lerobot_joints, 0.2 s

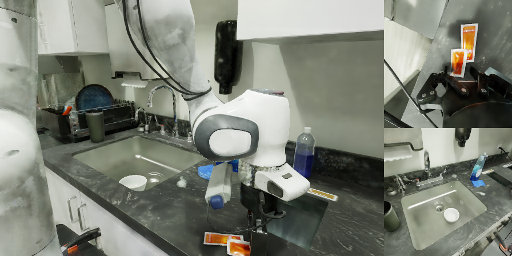R joints -19 9 -27 -146 8 154 15, 307 -334 8, -1 0 -100, 93 38 -1, 72. Camera -107 -454 405, 79 54 -28, 56 -83 -1
{"j1.pos": -19.2, "j2.pos": 8.9, "j3.pos": -26.5, "j4.pos": -146.1, "j5.pos": 8.1, "j6.pos": 153.9, "j7.pos": 14.7, "grip.pos": 81}

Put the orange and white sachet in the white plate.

{"j1.pos": -19.2, "j2.pos": 8.5, "j3.pos": -26.5, "j4.pos": -146.2, "j5.pos": 8.1, "j6.pos": 153.8, "j7.pos": 14.7, "grip.pos": 81}
